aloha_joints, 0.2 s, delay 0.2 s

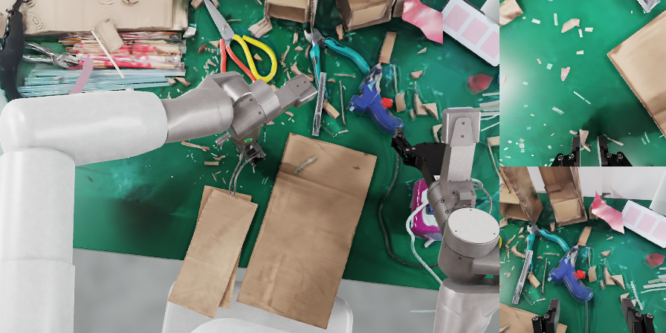R joints -8 13 1 -126 6 61 8, 462 -224 176, 79 14 -59, 17 -99 -1, 70. L joints -86 12 124 -72 -121 54 19, 433 74 14, 0 0 -100, -70 -72 0, 19. Camera 110 18 1125, 26 4 -97, 15 -99 0
[-1.503, 0.211, 2.166, -1.260, -2.108, 0.940, 0.335, 0.27, -0.144, 0.225, 0.023, -2.191, 0.107, 1.068, 0.141, 1.00]

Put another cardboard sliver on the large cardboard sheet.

[-1.490, 0.196, 2.184, -1.229, -2.089, 0.933, 0.303, 0.17, -0.144, 0.225, 0.023, -2.191, 0.107, 1.068, 0.141, 1.00]
